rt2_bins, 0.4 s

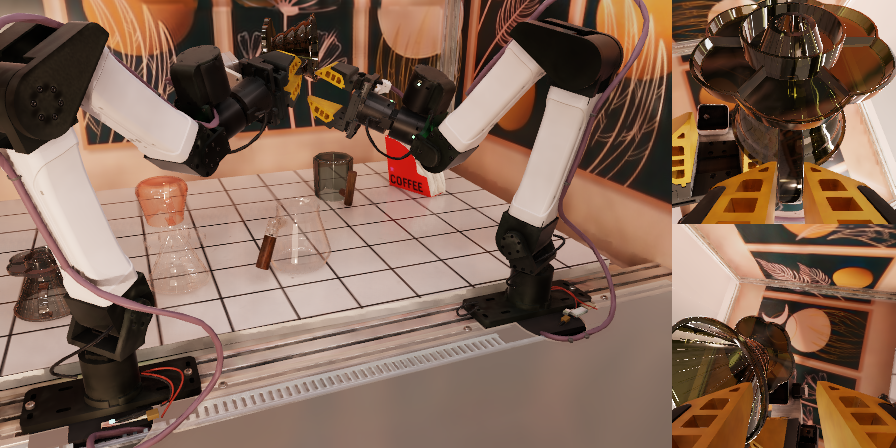R 304 -65 301, 56 75 34, 26 23 -94, 41. L 253 -9 340, 50 -81 32, -31 18 93, 13. Camera -615 256 467, 86 -33 -39, -36 -93 1

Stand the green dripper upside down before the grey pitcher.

0 152 85 118 75 115 95 140 123 116 101 172 108 128 255
